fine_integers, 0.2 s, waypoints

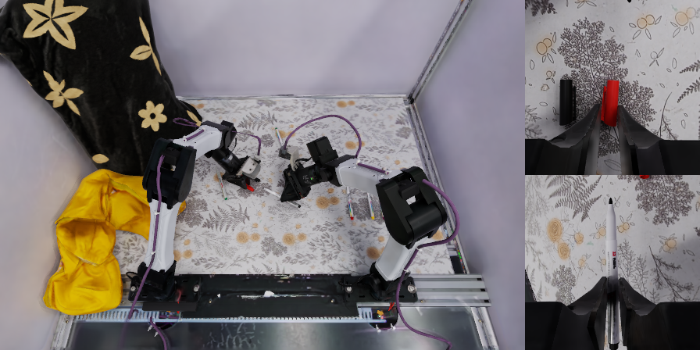R 271 -40 76, 2 79 -61, 77 -40 -49, 10. L 343 82 20, -33 -63 -71, -89 46 0, 14. Camera -170 11 972, 50 2 -87, 0 -100 -2
27084,-4043,7608,-20598,-9638,-4983,954,34319,8218,2012,12517,-20709,5203,1376

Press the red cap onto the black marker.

27720,-2806,7418,-20631,-9660,-4967,43,34300,8237,5003,12481,-20726,5235,0
